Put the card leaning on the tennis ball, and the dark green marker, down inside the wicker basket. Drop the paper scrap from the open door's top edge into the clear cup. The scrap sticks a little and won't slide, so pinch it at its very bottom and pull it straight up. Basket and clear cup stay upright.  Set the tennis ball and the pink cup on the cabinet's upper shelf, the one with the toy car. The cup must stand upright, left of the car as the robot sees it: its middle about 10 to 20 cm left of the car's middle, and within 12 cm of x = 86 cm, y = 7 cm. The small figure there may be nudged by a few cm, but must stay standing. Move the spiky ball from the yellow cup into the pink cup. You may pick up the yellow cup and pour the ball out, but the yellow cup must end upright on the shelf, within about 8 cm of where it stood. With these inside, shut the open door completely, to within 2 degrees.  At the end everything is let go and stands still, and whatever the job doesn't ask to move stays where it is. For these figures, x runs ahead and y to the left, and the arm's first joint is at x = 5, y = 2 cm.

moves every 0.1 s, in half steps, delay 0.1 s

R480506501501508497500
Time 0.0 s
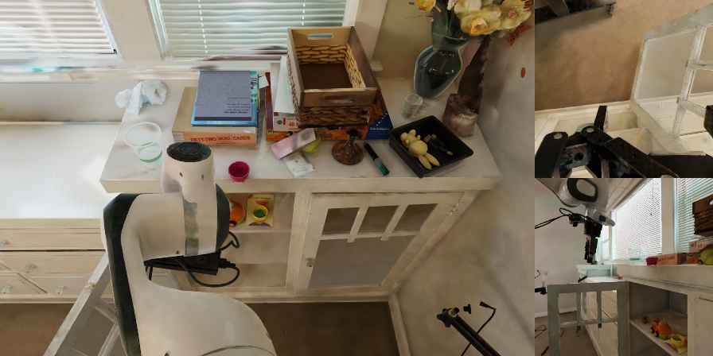C553 R455692327481597485402482506088e503603225

R461512502500516496500
R432520503501526493486
R411526505503532492486
R404528505502536490489
R403530506502538490490
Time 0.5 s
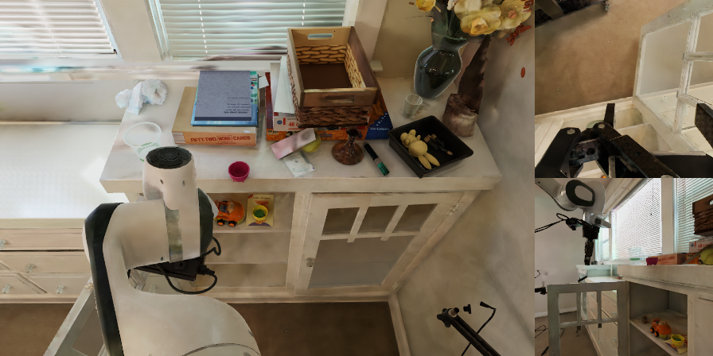C553 R445694327483598488403485519074e501603226

R406530509502538490490
R410528512502538490493
R409526514501538488491
R408524517501538488491
R407522520501538488493
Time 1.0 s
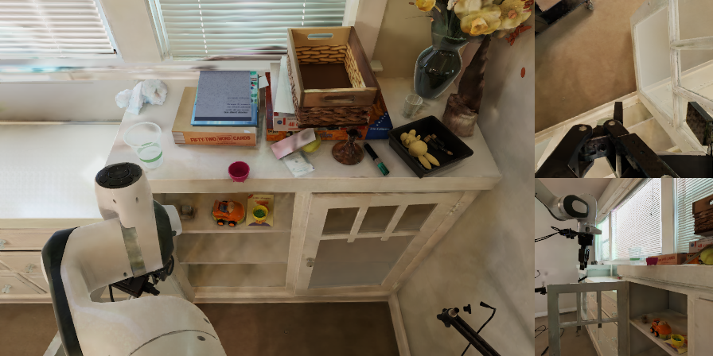C553 R428700326486599493409490540055e497604231

R405524521501538488490
R401524521501538488490
R403524520502538490491
R401526521502538490492
R399530522502538490492
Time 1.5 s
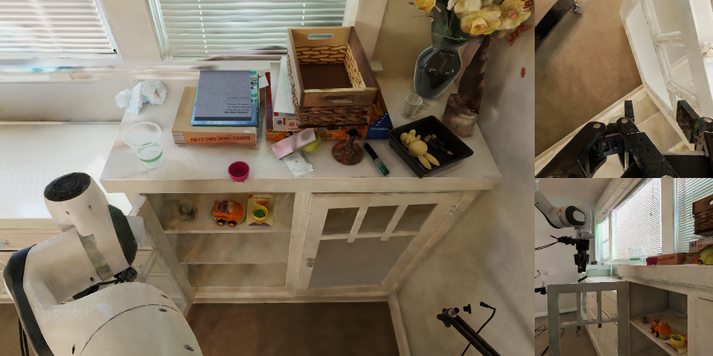C553 R411704327491600497420495560044e491605240

R404528519502536490494
R412532517502534490500
R426532517501530493500
R437530516501526493500
R447524515500522496500
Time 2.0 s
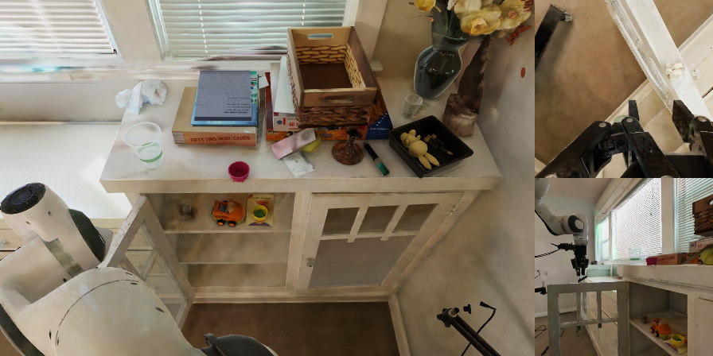C553 R398710327496600499433498574038e485609249

R455520513500518496500
R468512512501512497500
R472508512501510497500
R476508510501510497500
R475508508503510496500
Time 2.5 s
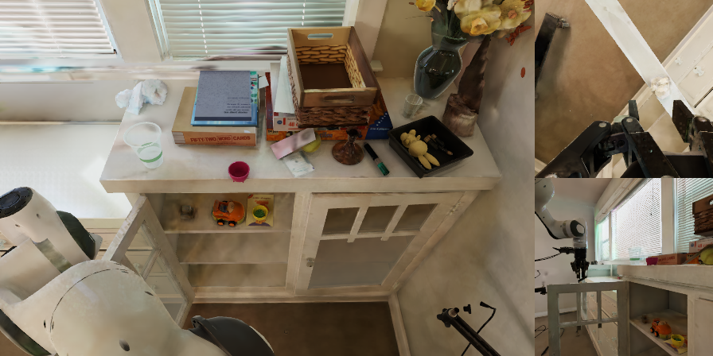C553 R393713328498600499438499579038e482611254

R474510506502510495500
R474512506502510495500
R477510507500508496500
R484506508501506497500
R488502508
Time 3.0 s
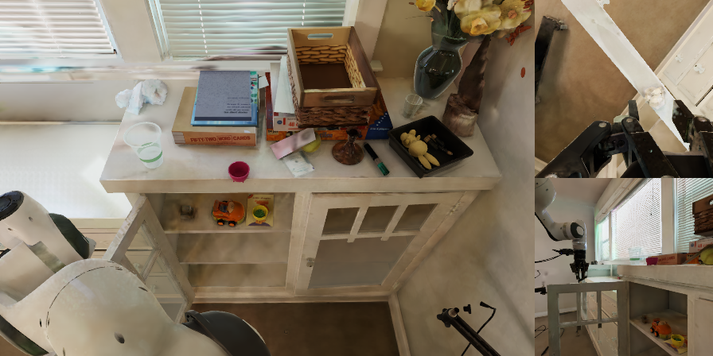C553 R390715328499600500442500581038e480612256

R491500509
R493498508
R493498508
R494498505
R496500502
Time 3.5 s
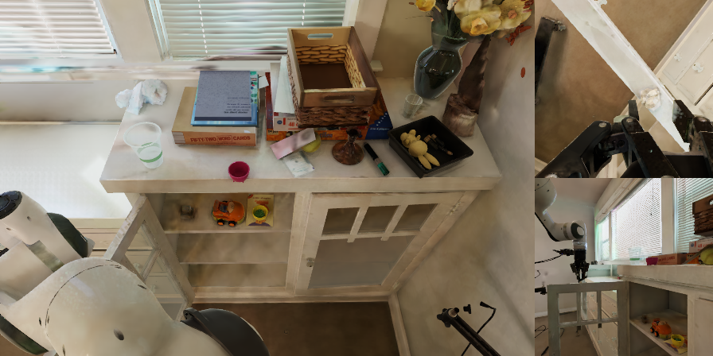C553 R389715329499600501443499582038e480613256

hold
hold
R504500500
R504498500
hold
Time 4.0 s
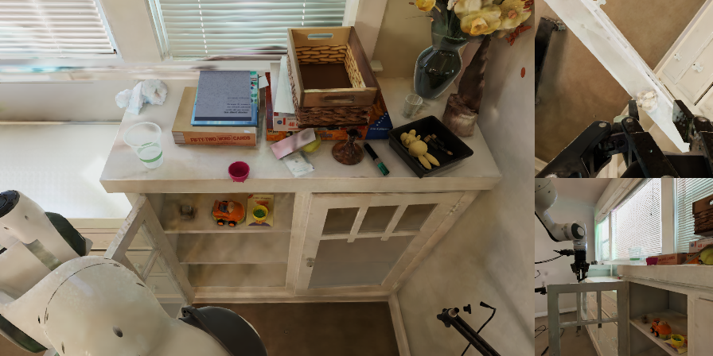C553 R389715329500600500443500582038e479613257

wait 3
R503506496
R504512496
R505522493
R505528493
R505528493
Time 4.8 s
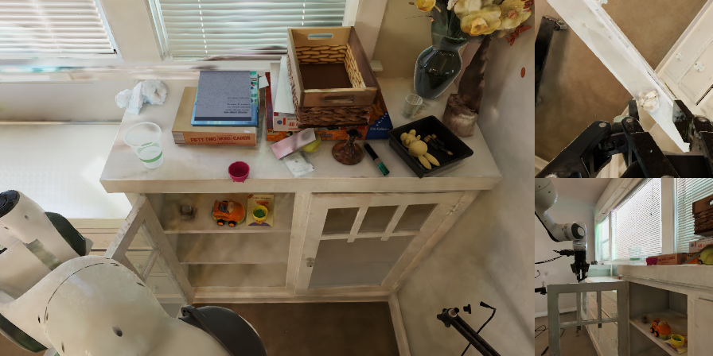C553 R389717329501600499443501582038e479614257

R503528496
R500526500
R498522501
R496520502
R496518502
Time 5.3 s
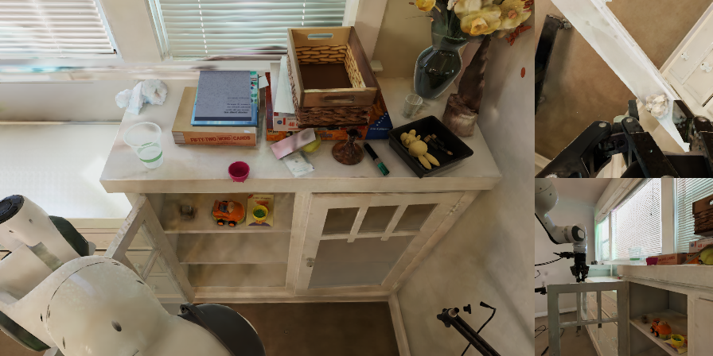C553 R390720328502600498443502582038e478614258

R496516502
R496514502
R496512502
R496510502
R496508502
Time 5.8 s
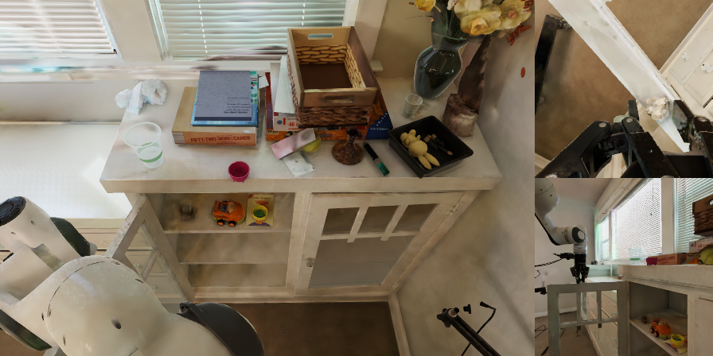C553 R390721328501600499443502582038e478615259

R498508501
R502504499
R504504498
R507504496
R507504496
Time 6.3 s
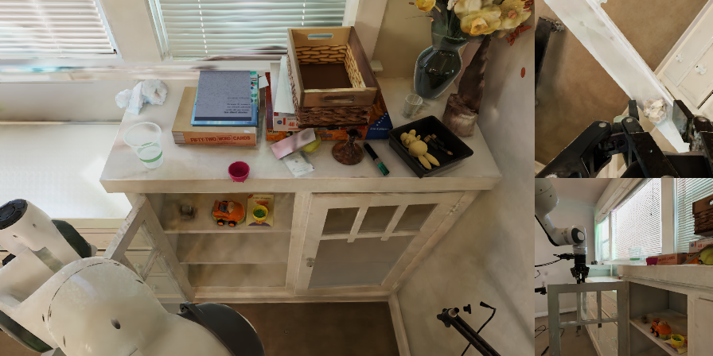C553 R389722329499600501443499582038e478614259

R507504496
R507504496
R507504496
R507504496
R507500496497500499490
R505498497497500499490
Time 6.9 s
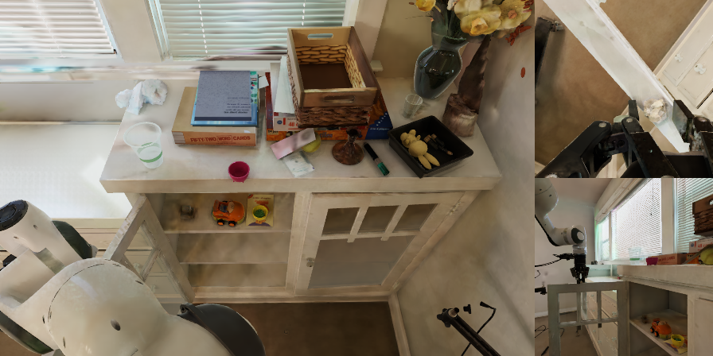C553 R389722329499600501443499582036e478614258

R505498497497500499465
R504500498497500499473
R502500499497500499476
R502502495496500497486
R499496494497500499486
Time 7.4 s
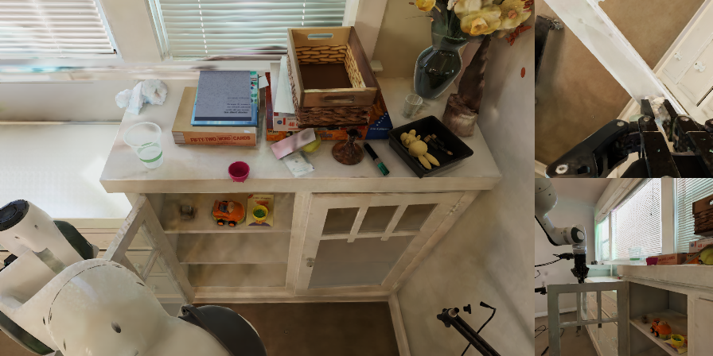C553 R390721329499600502443498582015e479614257

R499496494497500499486
R499496494
R499496494
R499496494
R499496494
R499486494
R499476494
R499454494
R499434494
R505408520501502502490
R510392547504504504490
R519384578509506509490
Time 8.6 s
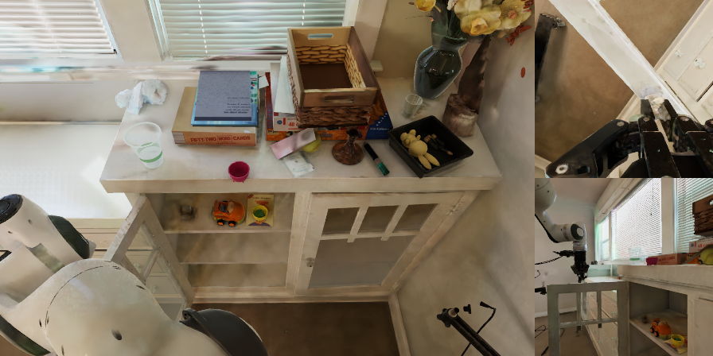C553 R391713330500600503444498583015e480613256

R528384600512508510490
R532386614513506512490
R534386617514506511490
R532388618514504511490
R532388618514504511490
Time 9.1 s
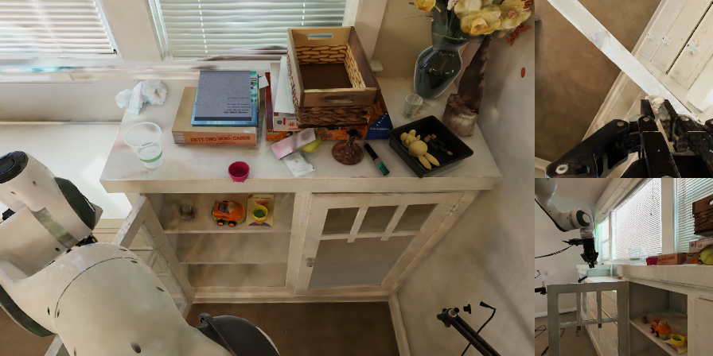C553 R397694349495599513452486586015e483611255

R530388619516504510490
R531388621515504508490
R530390623515504508490
R530392628517504507490
R528396631517504507490
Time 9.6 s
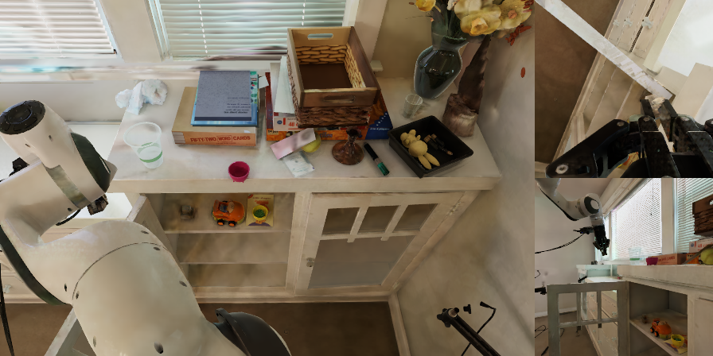C553 R404674369490596524459473587015e485612258

R527400634517502507490
R526418628514502506490
R525434622514502506490
R520454602512500505490
R523476600511500504490
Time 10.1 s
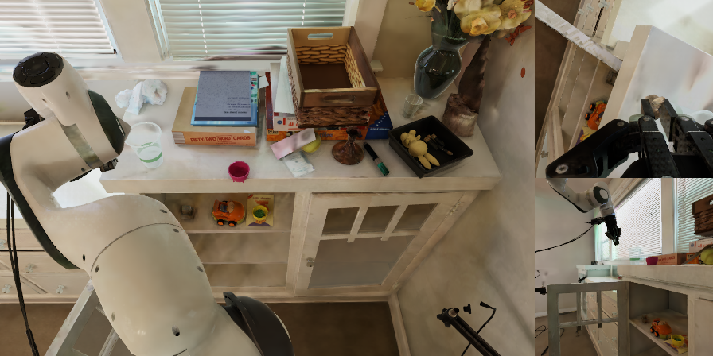C553 R411660387487593534465463586014e484615264

R527492598511500504490
R523496587511500504490
R520502584511498504490
R517504579512498505490
R514504573513496504490
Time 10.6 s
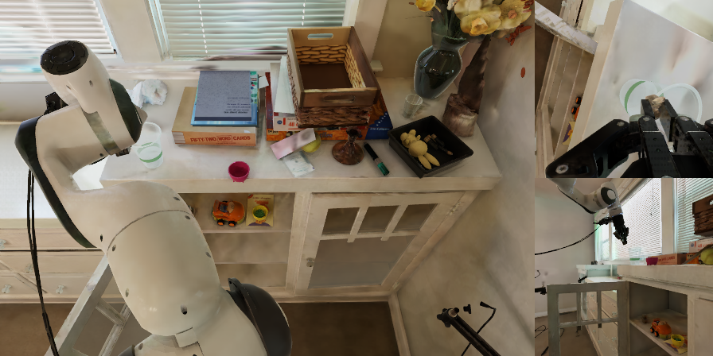C553 R416661398486592538469460586014e484619270

R513502567511496504490
R512500559511496504490
R508494547508496503490
R506492544508496503490
R505492542508496503490
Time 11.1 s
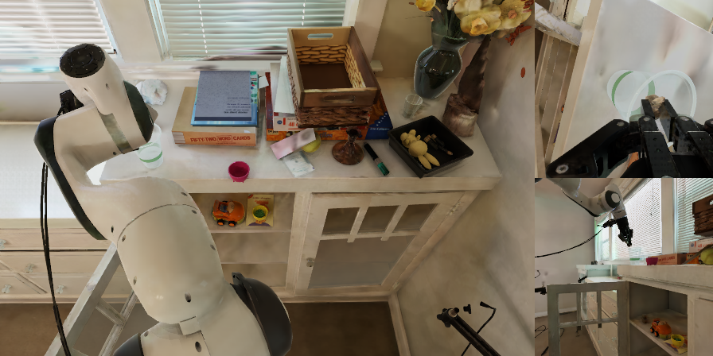C553 R418664404486591540470458586014e484621272

R504492545510496502490
R507494546510496502490
R508496547510496502490
R506494544508496503490
R505492538508494503490
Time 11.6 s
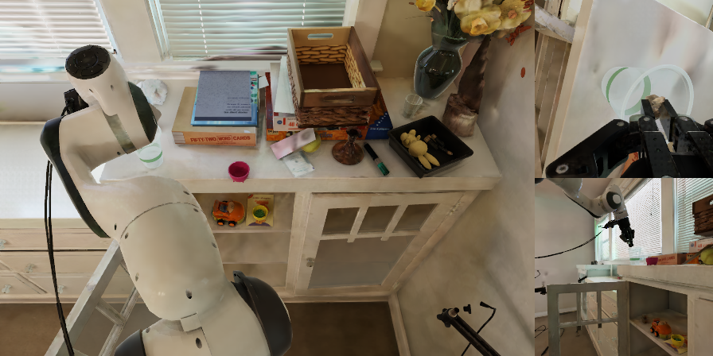C553 R419665406486590542471456585014e484621273

R504488534507494501490
R500488531507494501490
R499486530505494502490
R499488530505494502490
R499490525505496502490
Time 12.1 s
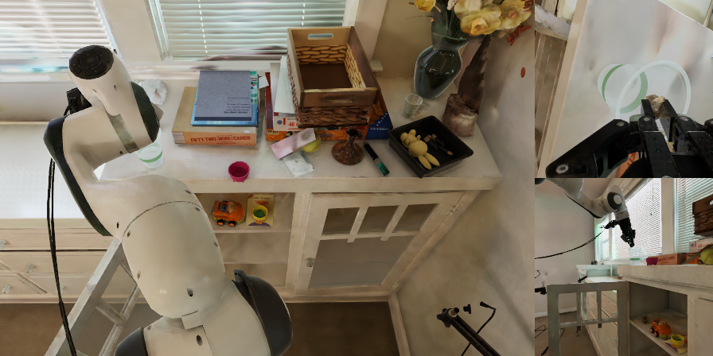C553 R420664408485589543470455584014e484622274

R498494519
R496498509
R495498503
R496498497
R497498495
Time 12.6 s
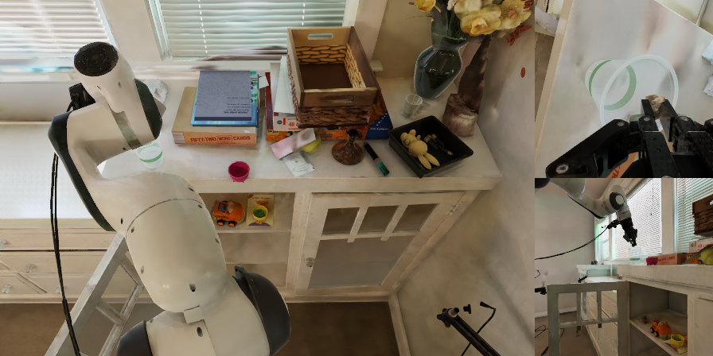C553 R419664411484588544470453583014e484624276

R500500496
R502500495
R503500496
R503502496
R503502496
R502502495
R502502495
R502500495
R502502495
R502502495
R502500495
R503500496
R503498496
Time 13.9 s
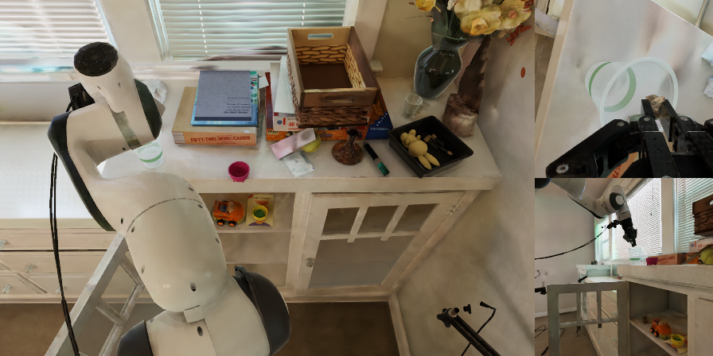C553 R419664411484588544470453583014e484623276

R503498496
R501498497500500500518
R501498497500500500518
R502500499500500500518
R500500500500500500508
hold
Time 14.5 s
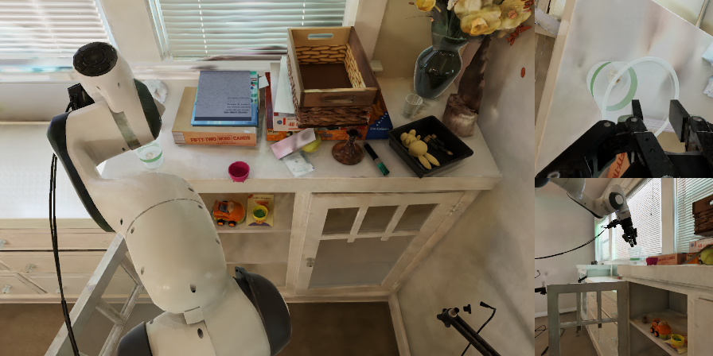C553 R419663410484588544469453583032e484623275

hold
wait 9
R516484492
R531466482
R560466477504496500500
R582472472511490499500
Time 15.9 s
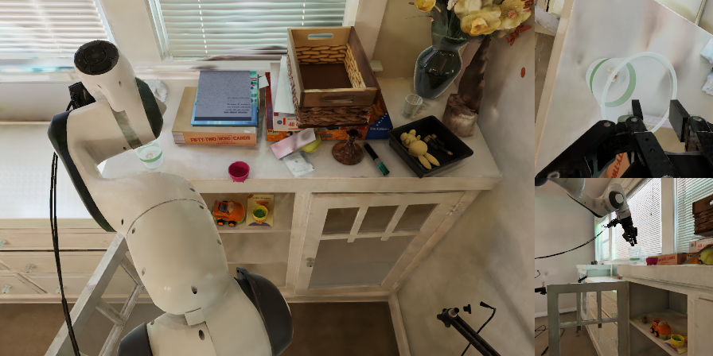C553 R422661410484588545470452583032e486621273

R586484470513488498500
R595502470514486497500
R595514470516484496500
R597522471519482497500
R600526472521482496500
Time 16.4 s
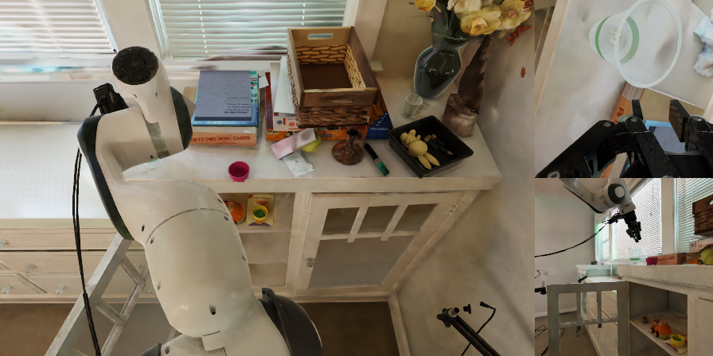C553 R438659410480583553464444574032e493614264

R602526471522482496500
R601524470522482496500
R601522470522482496500
R599520470521482494500
R598518473521482494500
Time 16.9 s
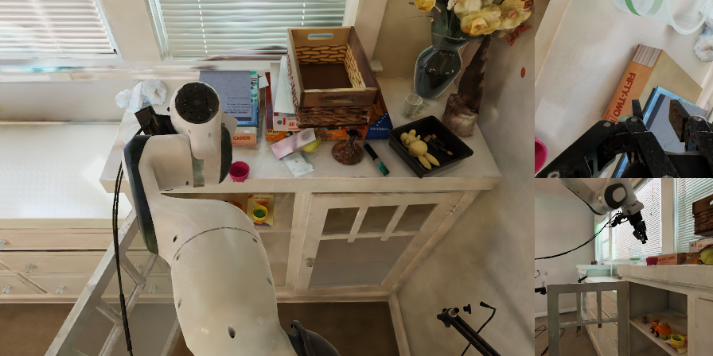C553 R457663408474575561456434561032e498609254

R597518476521480494500
R597516478522480496500
R595516479524480495500
R594514482523482493500
R592514483523482493500
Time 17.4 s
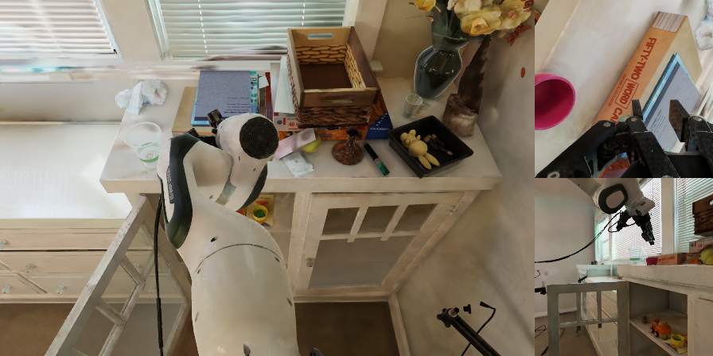C553 R475667406468566568450427547032e501607249

R591512486523482493500
R592512487524480495500
R590512488524480495500
R586510488522478496500
R584510489522476496500
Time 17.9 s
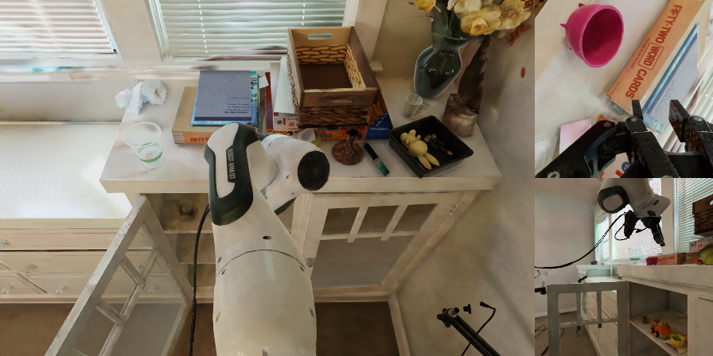C553 R494671405463556574444423531032e504606247

R582510490523476497500
R575510494523478497500
R575516498523478497500
R572522504523478497500
R558524509519480497500
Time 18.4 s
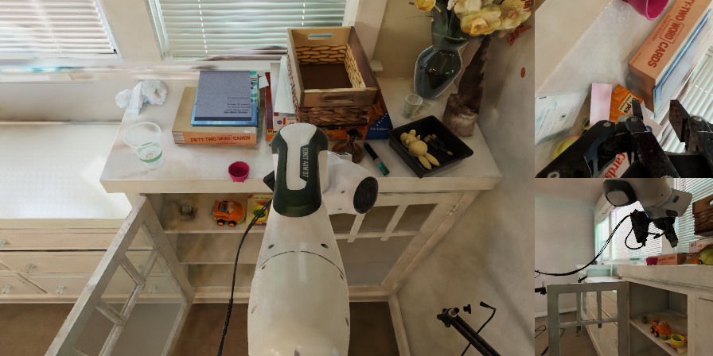C553 R511673403455546577441421514032e507606248

R552526514517484498500
R543522519515486499500
R534516523515486499500
R530512525513488498500
R526510525513488498500
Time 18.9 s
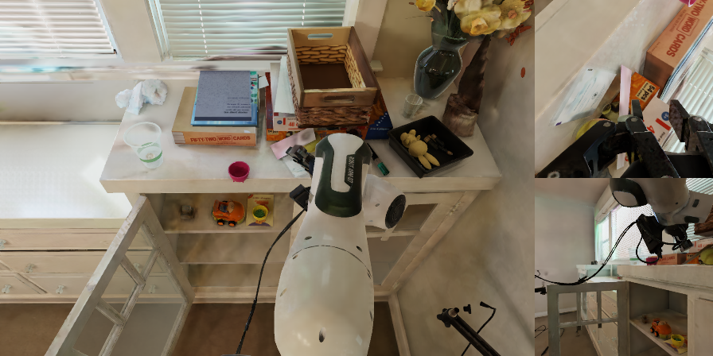C553 R520678403451541577440420503032e510608251

R518504522509492500500
R515502521509492500500
R513502521506492499500
R514502520508492498500
R516504519509492500500
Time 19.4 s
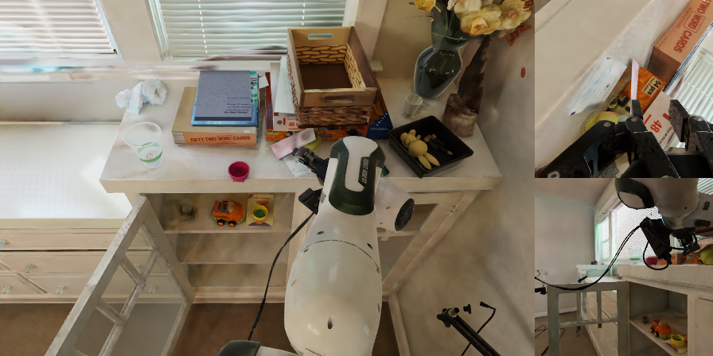C553 R523680403449539577439421499032e512609254

R518506518507492501500
R513504518507494501500
R509500518504494500500
R502498517504494500500
R499496516504494500500
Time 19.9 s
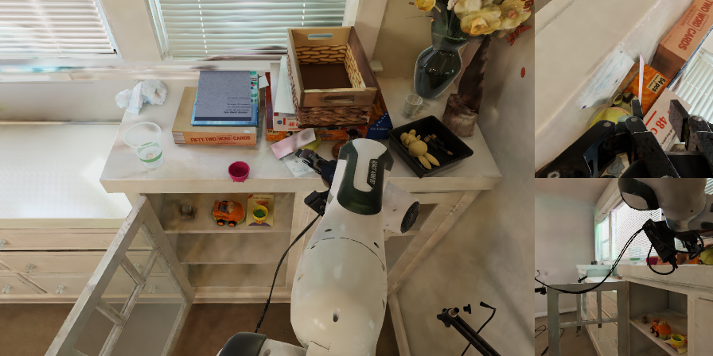C553 R525681404448537577439421497032e513610256

R501496515
R501496515
R503498514
R503500510
R503502505
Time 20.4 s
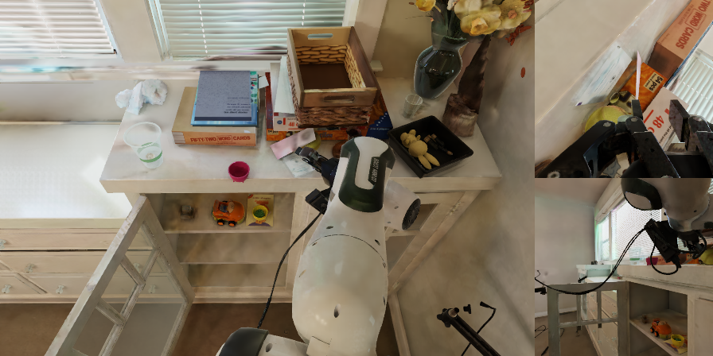C553 R525681406446536576439421494032e513610257

hold
hold
hold
R498498496
R498498496
R498498496
R498498496
R498498496
R498498496
R498498496
R498498496
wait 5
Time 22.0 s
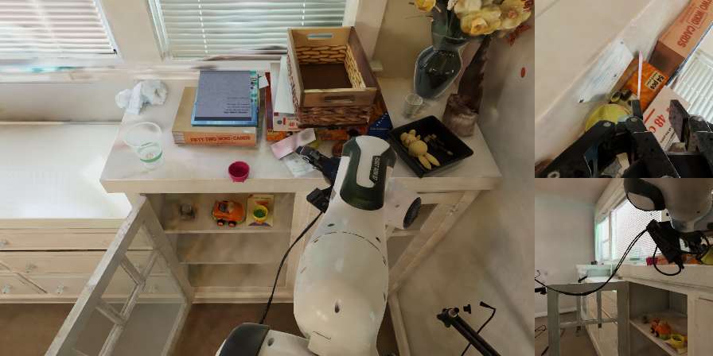C553 R526681406446535576439421494032e514611258

hold
hold
hold
hold
hold
hold
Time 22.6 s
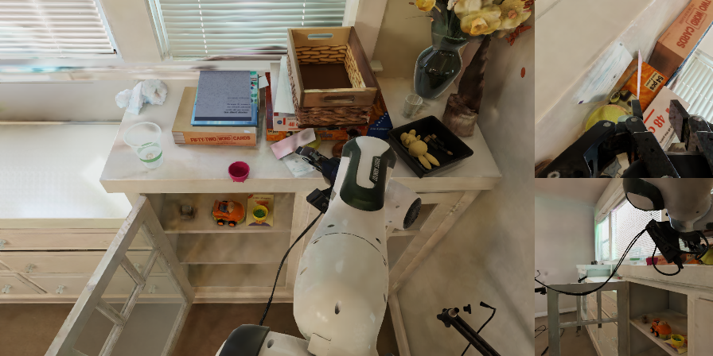C553 R525681406446535576439421494032e513611258

hold
R496504509
R492506515
R481514530
R475520539
R479524542
R486526547
R492526551
R496524551500504496500
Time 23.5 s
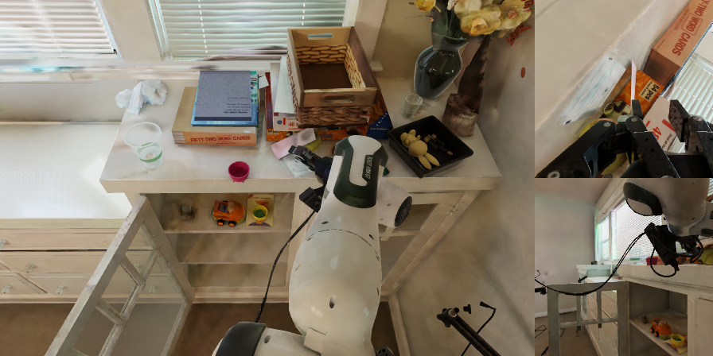C553 R520682408444535575441420493032e513611259

R497522548500504496500
R496520547500504496500
R498518546500504496500
R497518544500504496500
R499518543500504496500
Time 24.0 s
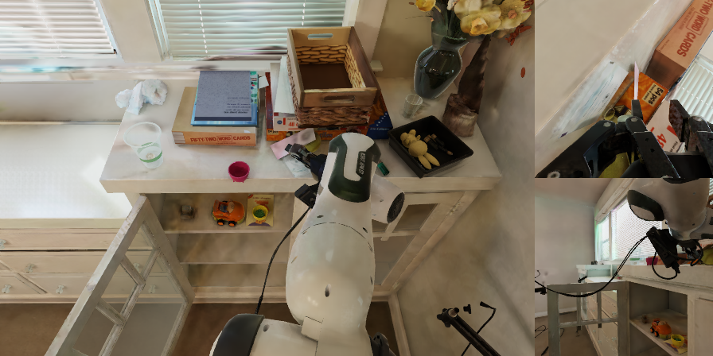C553 R518684411445535576441419494032e513613262

R502518539500502496500
R504516534500502496500
R506514530500504496500
R507512528500504496500
R507510528500504496500
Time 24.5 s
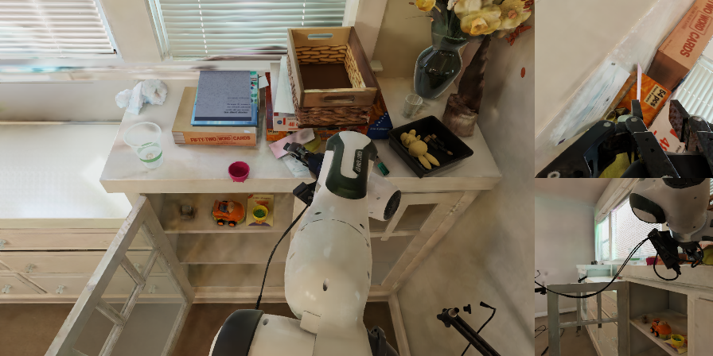C553 R518685413445535576441419494032e513614264

R506510526500502496500
R504510525
R503510519
R503506510
R502502504
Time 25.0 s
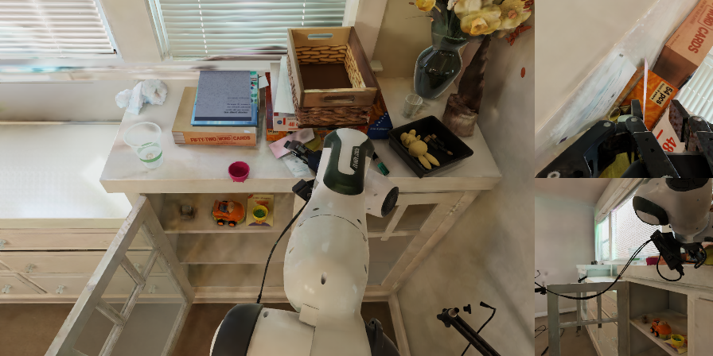C553 R518686416446536576440421494032e513615266

hold
R500496496
R500496496
R499498494
R499498494
R499498494
R499498494
R499498494
R499498494
R499498494
R499498494
R499500494
R499500494
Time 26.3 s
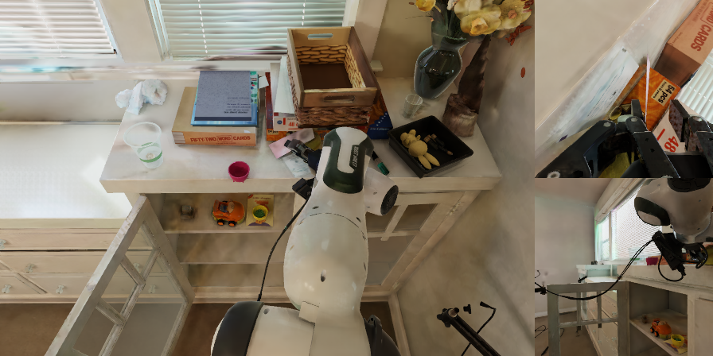C553 R518686417446536576439421494032e513615267

R500502496
R500502496
hold
hold
hold
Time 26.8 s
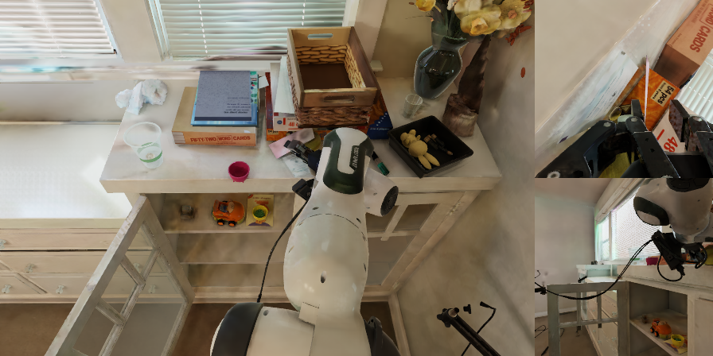C553 R518686416446536576439421494032e513615266

hold
hold
R502500499500500500469
R502500499500500500469
R502500499500500500472
R502500499500500500482
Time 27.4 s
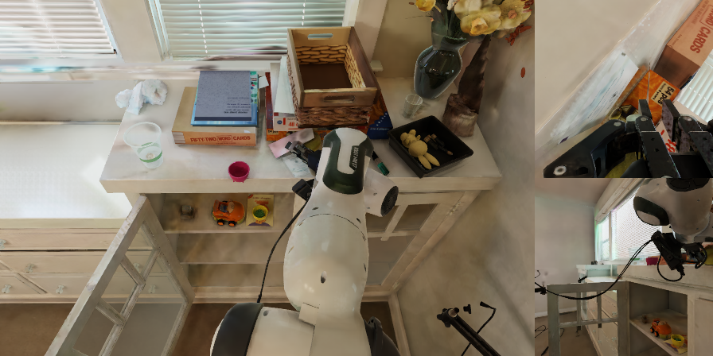C553 R518686416446536576439421494009e513615266

R502500499500500500492
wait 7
R497498499
R495494498
R492484497498502505500
R487474496496502511500
R487462493493504526500
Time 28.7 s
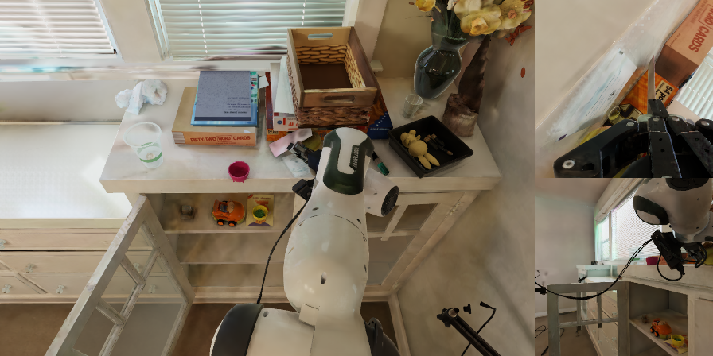C553 R518685416446536576440420495001e513615266

R489454492488506539500
R492448488487506549500
R495448485488508553500
R504452464492506547500
R510458444495506538500
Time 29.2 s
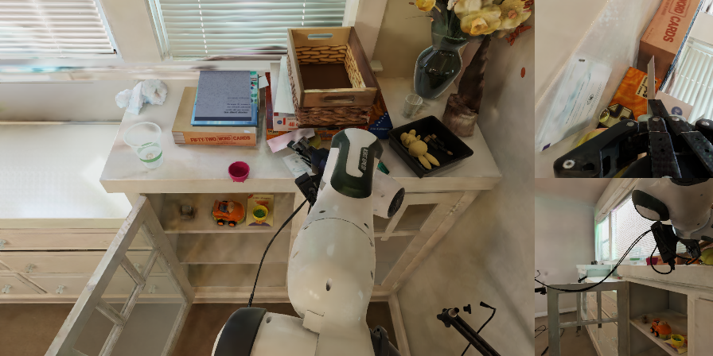C553 R518680413442529576459409504001e514613263

R516460425496504531500
R519458412496504529500
R514440417493510526500
R510424426490514525500
R498394447483524524500
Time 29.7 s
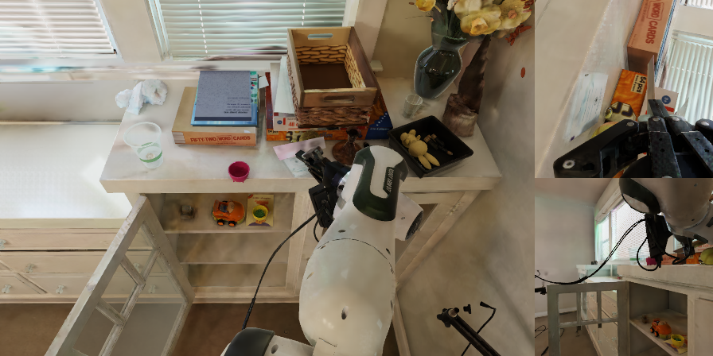C553 R524676400442525577473404510001e513609253

R492372462478532522500
R491362473470538521500
R485356479468540521500
R484358481468542521500
R487362484469542522500
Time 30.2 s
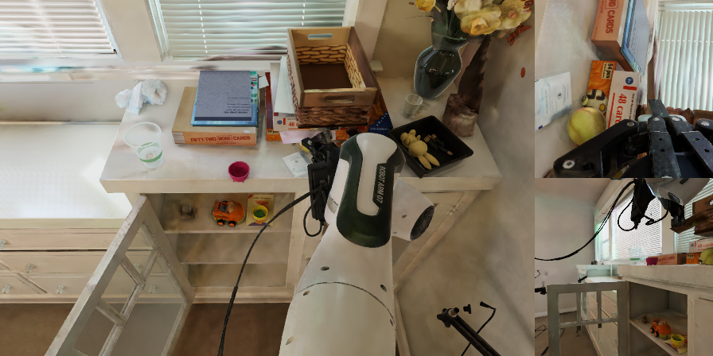C553 R525653395456533583488406531001e508604237

R493368495470542521500
R498372505470544521500
R506380526471544523500
R513388543471544523500
R523402564471544523500
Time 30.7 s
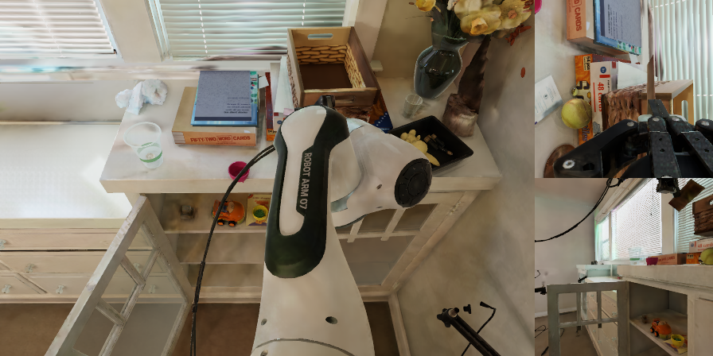C553 R525631392474547584507414550001e504603229

R535412583470544524500
R538428602472542525500
R539444614472538525500
R536458607478530522500
R536464612479528521500
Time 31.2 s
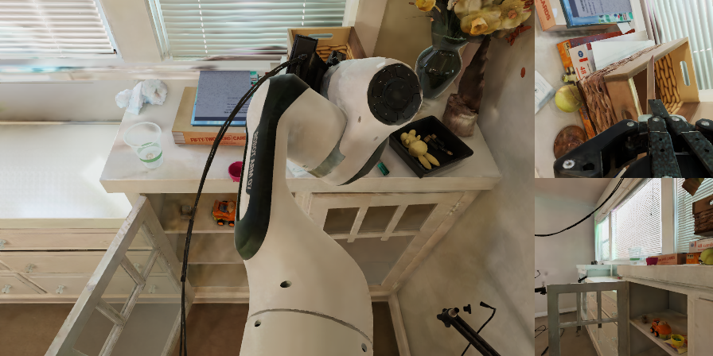C553 R531619403492560579528425560001e506605239

R535466614479526521500
R526468601483522520500
R522482607485520519500
R521496613487518518500
R508500597489512514500
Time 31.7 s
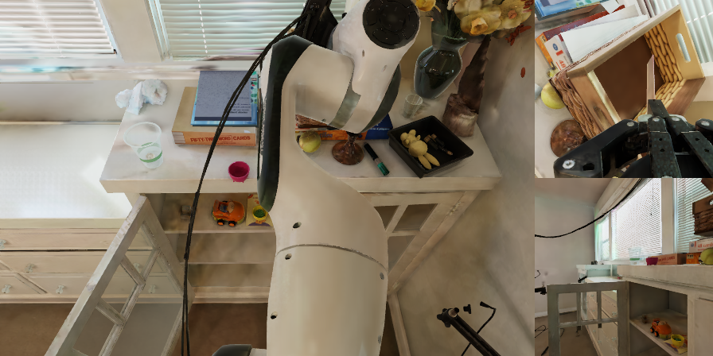C553 R538617416499569573543435562001e512611258

R502518597495508512500
R499534597496504511500
R496536585497504508500
R493544584499502507500
R493550584501502506500
